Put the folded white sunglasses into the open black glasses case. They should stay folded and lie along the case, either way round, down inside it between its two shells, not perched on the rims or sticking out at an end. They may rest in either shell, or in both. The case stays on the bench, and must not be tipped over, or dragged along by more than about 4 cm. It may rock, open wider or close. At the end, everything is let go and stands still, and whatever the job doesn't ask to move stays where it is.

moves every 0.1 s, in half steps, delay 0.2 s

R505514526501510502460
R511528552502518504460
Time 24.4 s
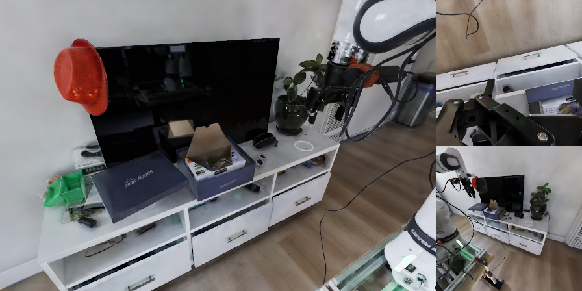C532 R576572396498600505403499475088e646488295

R513534562500522504460
R516544574500526504460
R518546582500528504460
R519548588501532506460
R514538568500526504460
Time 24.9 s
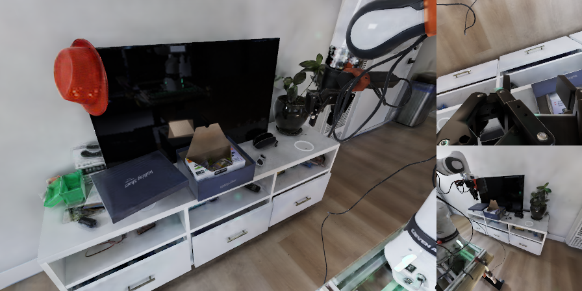C532 R577577404496600506401497484052e642486299

R515538570500526504463
R513536576500528504472
R514538588501530506481
R512530574500524504491
R511532576500526504500
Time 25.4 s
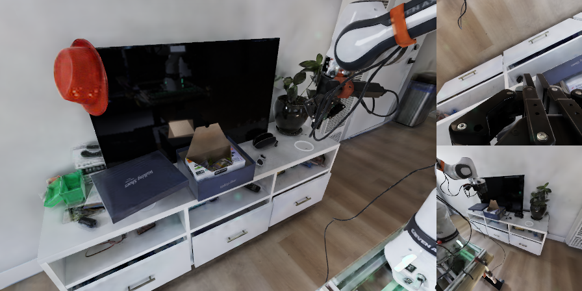C532 R580585416493599508400493500005e635481309

R511534581500528504500
R511538592501530506500
R510532575500524504500
R512536578500526504500
R512538583500528504500
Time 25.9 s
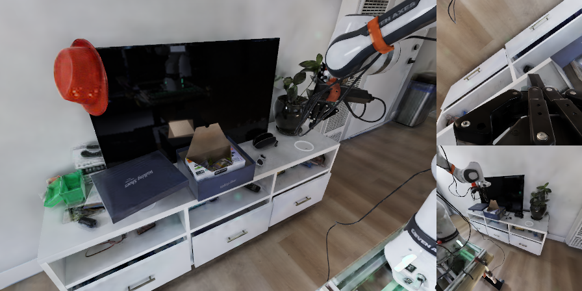C532 R583592428491599510402490515000e630478321

R512542593500530504500
R511534576500524504500
R511536581500524504500
R512538585500528504500
R514542593501530506500
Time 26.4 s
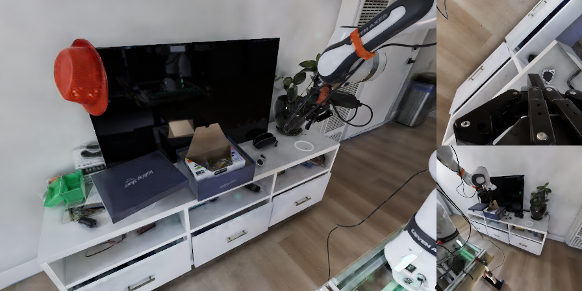C532 R586599441490599512405487529000e626477335

R511534576500524504500
R513538580500526504500
R512540585500528504500
R515542594501530506500
R512536578500524504500
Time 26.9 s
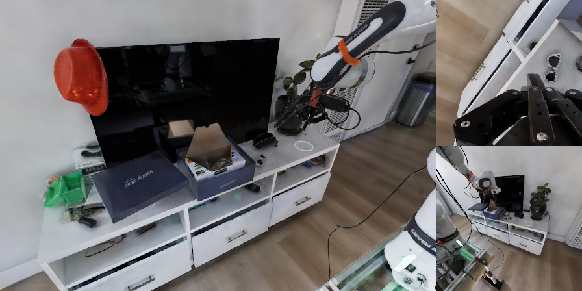C532 R588606453488598514411483543000e624479349

R513538582500526504500
R513540586501528506500
R513544595501530506500
R512536578501524506500
R511540581501526506500
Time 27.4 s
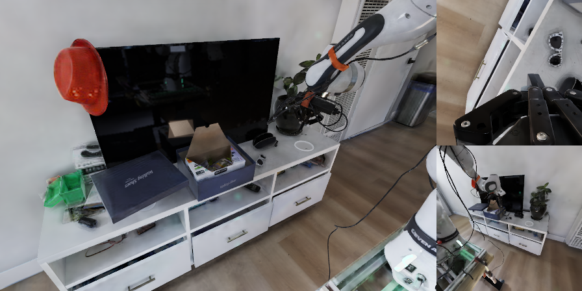C532 R591613466488598516420481556000e622483362

R511542585502528508500
R512544593502532508500
R509536577501526506500
R509538582501526506500
R509540586502528508500
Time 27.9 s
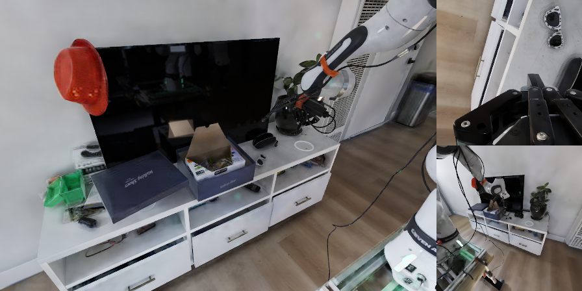C532 R594620478487597519430478568000e621489374

R509542592502530508500
R510536579502526508500
R510534575503524505500
R507530567503522505500
R506524561503520505500
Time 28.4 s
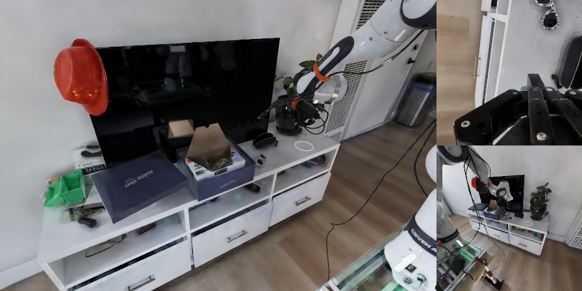C532 R596627491487597521441475577000e620496384

R503520554501518506500
R502518547500514504500
R501514541502512504500
R502512534502512504500
R502510532500512504500
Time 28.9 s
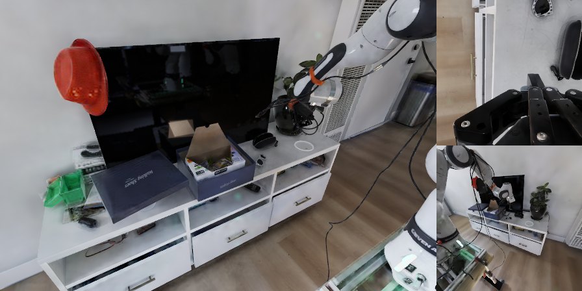C532 R597631498487596523449474582000e620502390

R503508530502510504500
R503508530502510504500
R503506525501508502500
R501504522501508502500
R499502518501506502500
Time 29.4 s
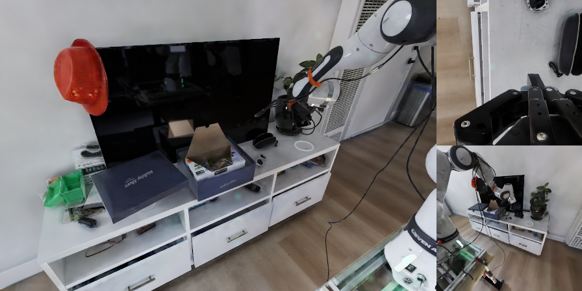C532 R598633502487596524452473584000e619504392

R500500513
R499500512
R498498510
R500500509
R498500505
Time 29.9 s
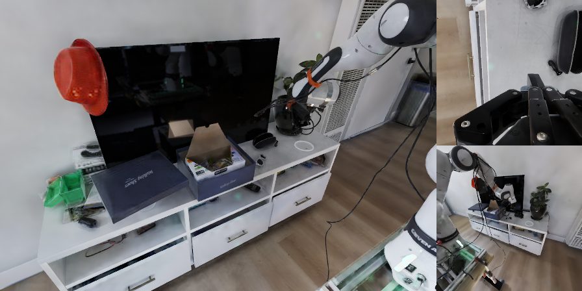C532 R598634503487596524454472584000e619505393

hold
hold
hold
hold
hold
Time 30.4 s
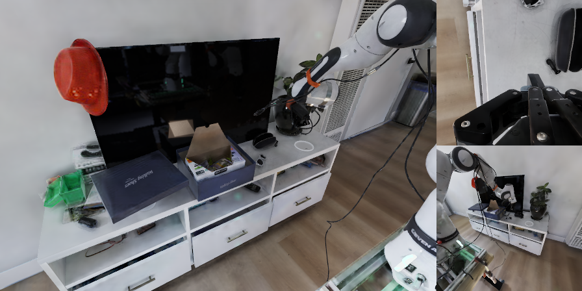C532 R598634504487596525455472585000e619506394

hold
R488514521
R475530542
R477530541
R470542554
R467548562499498498500
R466546566
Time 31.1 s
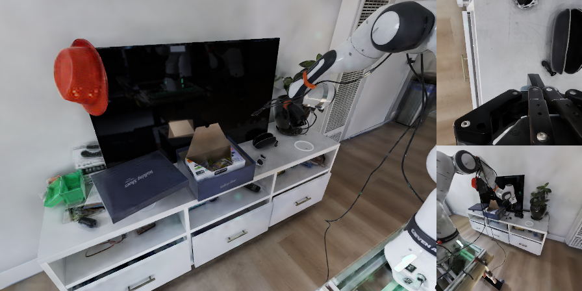C532 R595636508487596526455471585000e617510396

R463550572
R463554578501498497500
R467552577
R466554579
R468554579
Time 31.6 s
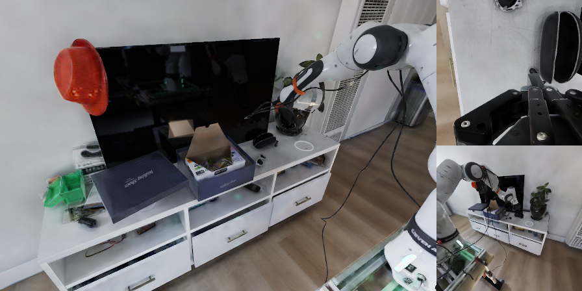C532 R588644519486596526455470584000e613522403

R470550578500498496500
R480538562
R486534557502500495500
R492530550
R495526546
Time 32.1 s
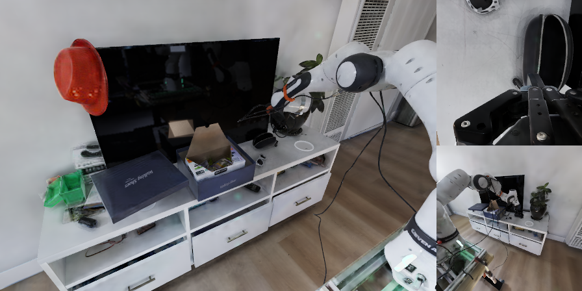C532 R581652530486595526454470584000e610538409

R497522541
R499520536
R502516532
R504516529
R505514526502500495500
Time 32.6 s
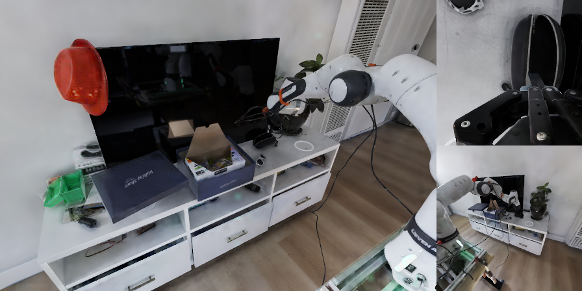C532 R578656535486595527454470583000e609549411

R507514525
R510512522
R512510517
R515506513
R518504510
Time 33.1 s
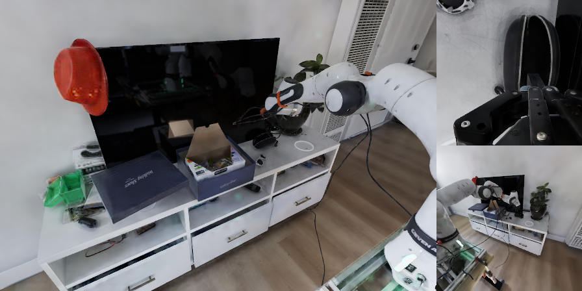C532 R576658538486595528453469583000e608556411

R519502507
R520502506
R518502505
R512502503
R507502501
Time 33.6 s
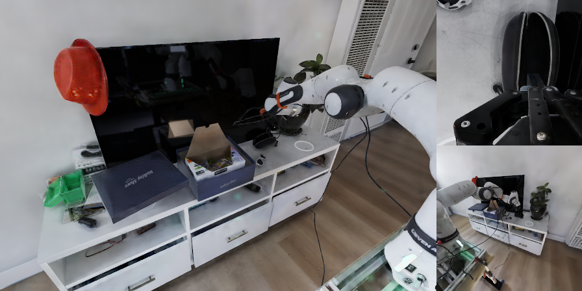C532 R576658539488595528453470583000e608558411

hold
hold
hold
hold
hold
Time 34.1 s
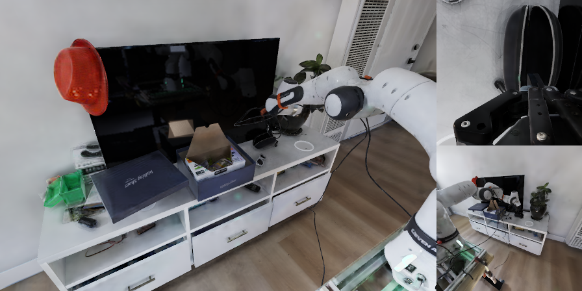C532 R578658540489595528453470583000e609559411

hold
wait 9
R498510505504500500500
R496520511509502500500
R493538519516504501500
R489550525523504503500
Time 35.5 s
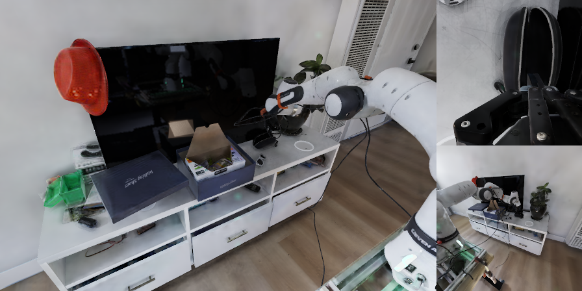C532 R577659540488595528453470583000e609560411

R490548522521504502500
R487544519521504502500
R488536521521504502500
R489524523521504502500
R490520522519502502500
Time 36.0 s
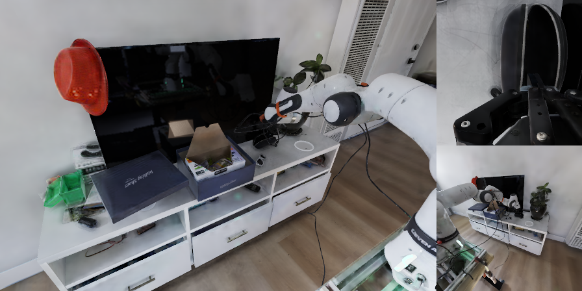C532 R577666542488592536455462581000e608564411

R491518519519502502500
R492512517514502502514
R493508514512500501514
R494504511509500500511
R494500511507500501500
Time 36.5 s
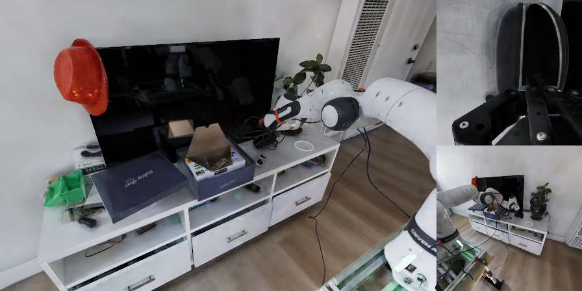C532 R576669544487589543457456579008e608568411

R493500510507500501500
R493500510507500501500
R494504507
R495504504
R497504503
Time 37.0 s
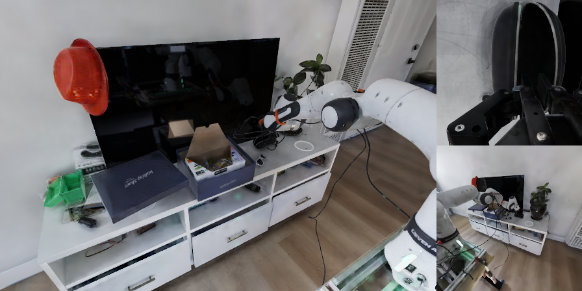C532 R575669545486588545457454578015e608569411

hold
hold
R504498498497502499505
R506500495494502496505
R508502490491502495512
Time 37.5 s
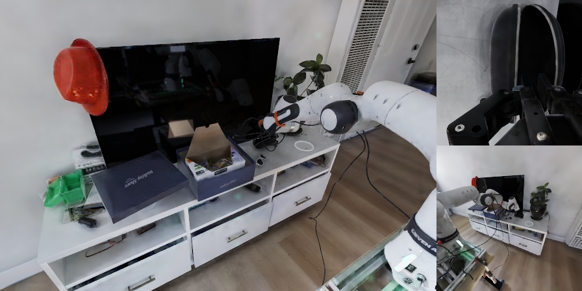C532 R575670545486588546457453577016e608570410

R509504485489500494509
R510506482486500493517
R511506480486500493510
R510504482489502494519
R509502485489502496511
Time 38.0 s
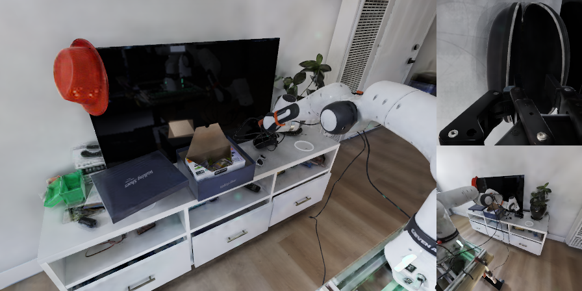C532 R575670544488589544456455578036e608570410

R507500486491502495510
R506498489492500497500
R506498489492500497500
R507498490492500497500
R507498490495500498500
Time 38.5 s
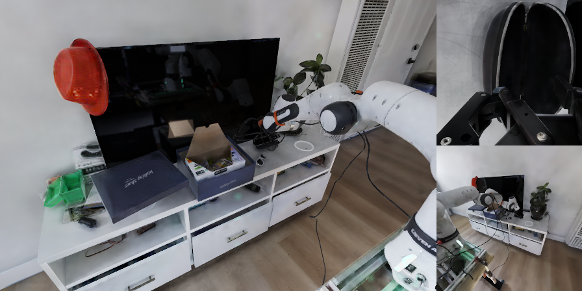C532 R576670544489590542456457579051e607570410

R504496494
R502496495
R502498495
R502500495
R502502495
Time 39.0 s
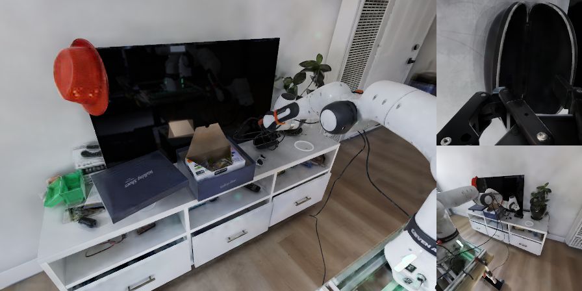C532 R576670543489591541455459580051e607570410

R503502497
hold
hold
hold
hold
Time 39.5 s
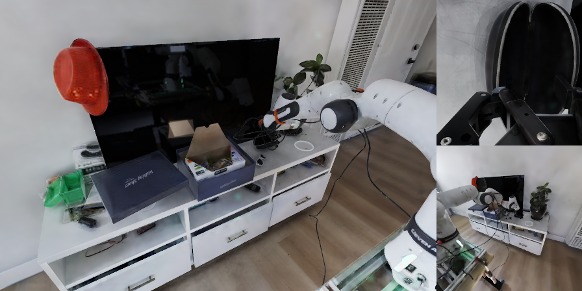C532 R577670542490591540455460580051e607569410

hold
hold
R503476492494500496492
R510454482488500492492
R513424457485496491494
R516402433482490490500
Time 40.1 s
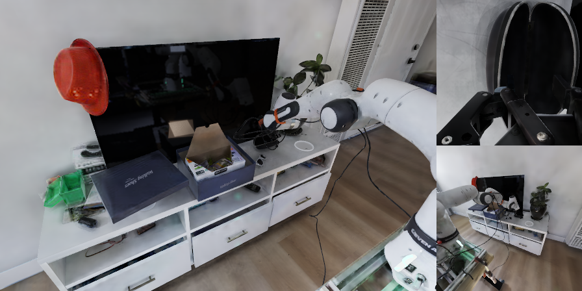C532 R577669542490591539455461580045e607566410

R501424407485476491500
R486454388485464491500
R479484397489464494500
R468502398491460495510
R461510401494456496510
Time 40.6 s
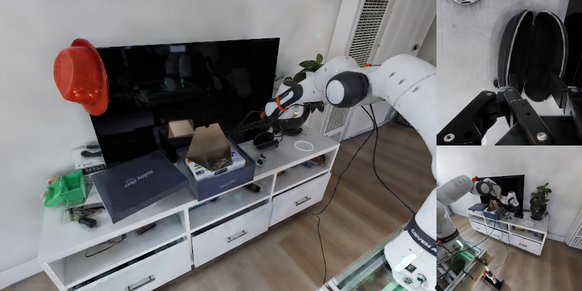C532 R577657533491594532446469578042e606547410

R468508420497460497507
R462516427497460499500
R461522434497458499500
R460526441498460501500
R461530454498466501500
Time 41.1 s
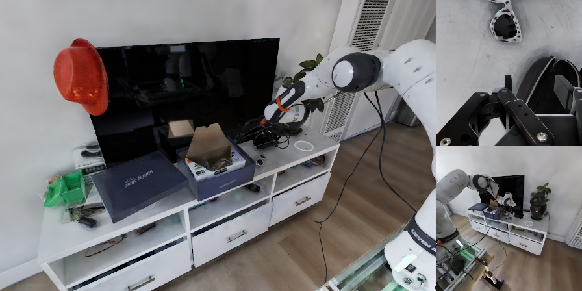C532 R570660517488596525429474566053e605536407

R467530467501472502500
R473526479501476502500
R477524489503480501500
R481522498503482503500
R482522504503486503500
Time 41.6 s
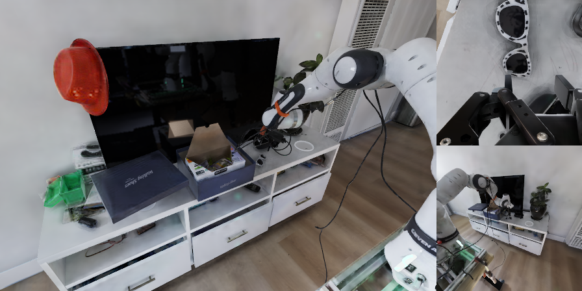C532 R564666507485597519418477553053e605535407

R483522506503486503500
R484522508503488503500
R482522508504488505500
R483522510504490505500
R486518513504490505500
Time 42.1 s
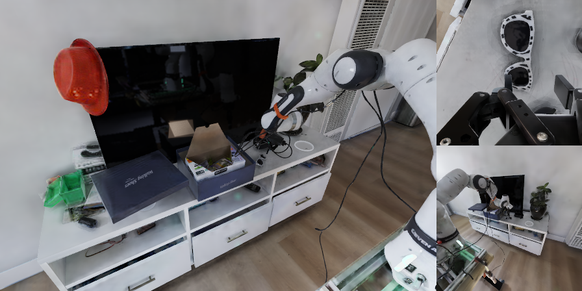C532 R562669504485597517415478548053e605536407

R490514516504492505500
R491508519504494505500
R492506521506496504500
R492506521506496504500
R494506520506496504500
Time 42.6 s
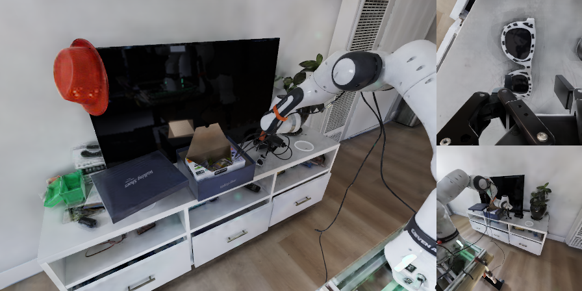C532 R560670503484597517414478546053e605537407

R495508518
R496506515
R497504512
R495502509
R495500504
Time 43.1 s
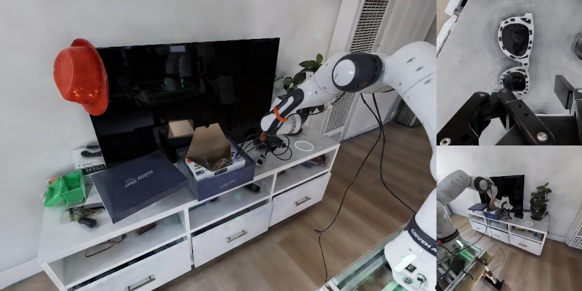C532 R560671505483597519413476544053e606538408

hold
hold
hold
hold
R503500497
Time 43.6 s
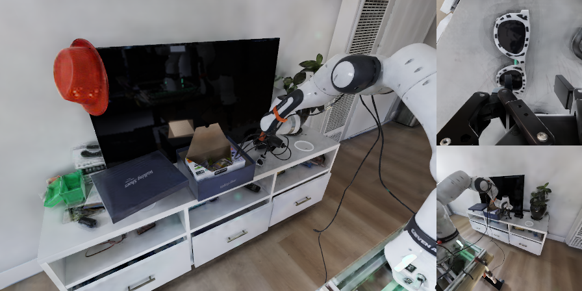C532 R559671506482596519413475543053e606539408

hold
R503500497
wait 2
R500516491497498499500
R500530485
R499536483497496499500
R500538485
R499532489
R497526495
R497520499
R497518499
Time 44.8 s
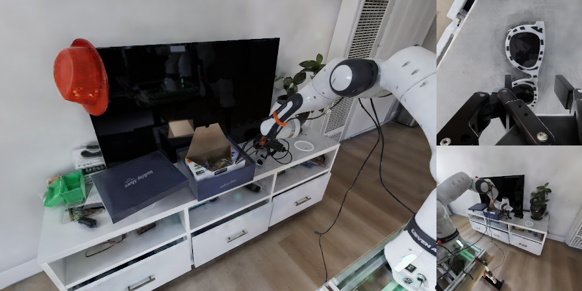C532 R560677503483597517413477543053e606542409

R497516499
R498516501
R496514502
R496512502
R497508503
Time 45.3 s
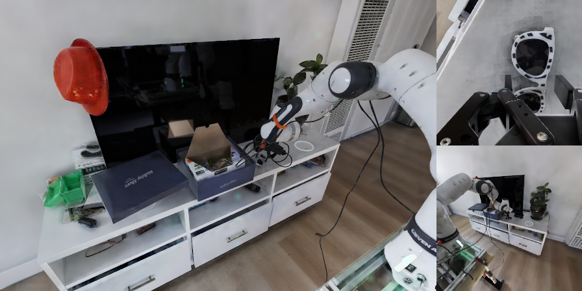C532 R561680501483597517412477542053e605544409

R496504506
R496502506
R496500506
R496500506
R496500506
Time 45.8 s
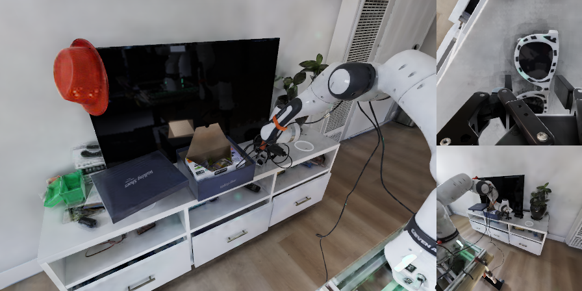C532 R561682501483597517412477542053e605544409

R497502503
R496502502
hold
hold
hold
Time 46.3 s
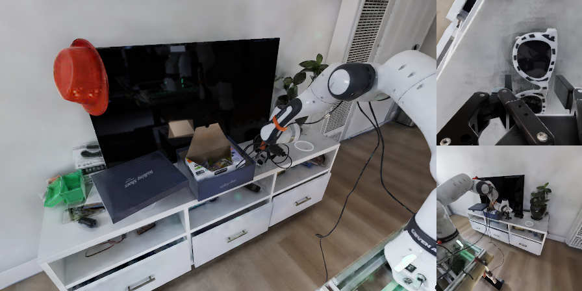C532 R560682501482597518412476542053e605545409

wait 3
R500500500500500500460
R500500500500500500460
R500500500500500500460
R500500500500500500461
R500500500500500500470
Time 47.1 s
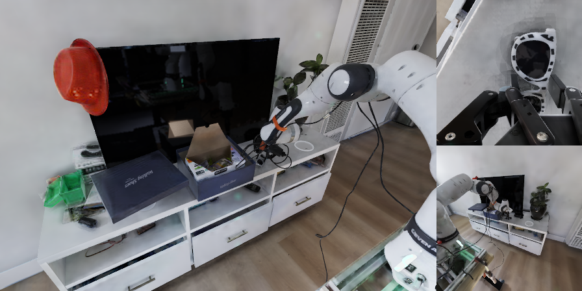C532 R560682502482597518412476542035e605545409

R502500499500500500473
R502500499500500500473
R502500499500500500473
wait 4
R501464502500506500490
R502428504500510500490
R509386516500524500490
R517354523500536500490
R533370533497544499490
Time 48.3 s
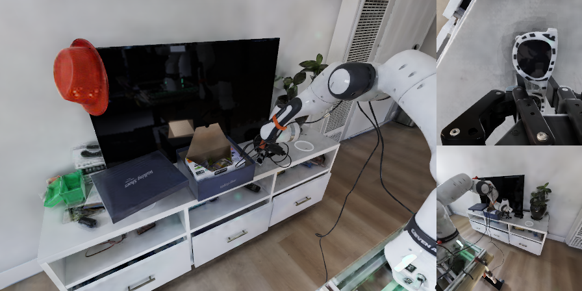C532 R560679504482596520413475543028e605543409

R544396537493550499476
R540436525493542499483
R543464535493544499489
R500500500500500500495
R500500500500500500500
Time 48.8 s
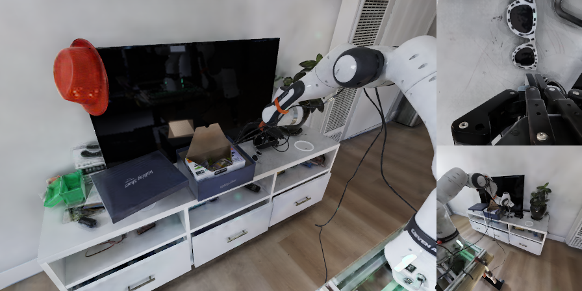C532 R565659514485596526425472560003e604533406

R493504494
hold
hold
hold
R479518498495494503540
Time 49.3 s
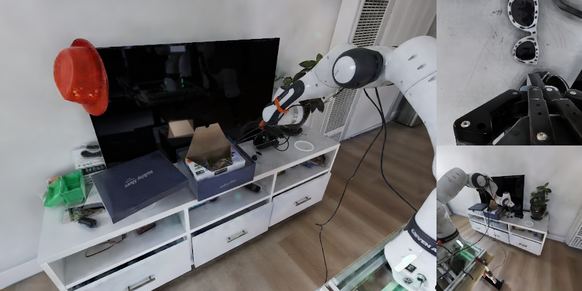C532 R565659514486596526426473561000e604534406

R464534499491488504540
R460540499489486505540
R459546501487484506540
R465542505487486506531
R468536506486488504522
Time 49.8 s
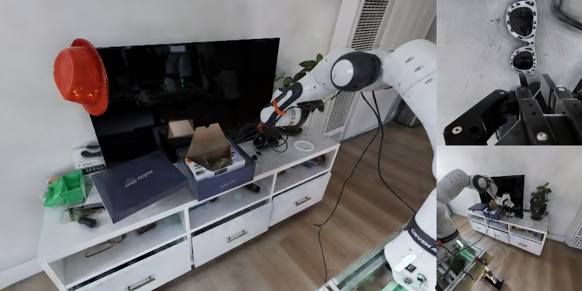C532 R561663513484596523423473558026e604537407

R472530506488490503513
R475524507491490504505
R477520506491492504500
R480518505491492504500
R484516503491494504500
